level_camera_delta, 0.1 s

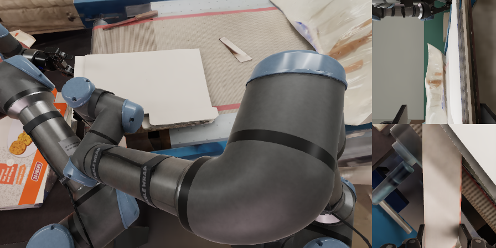R -268 733 291, 0 100 0, 54 0 84, 46. L -442 664 572, 98 -1 -21, 1 100 0, 88. Camera 760, -2 90 43, 100 2 0

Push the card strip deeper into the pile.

R494503505500532500460 L500500500500500500500
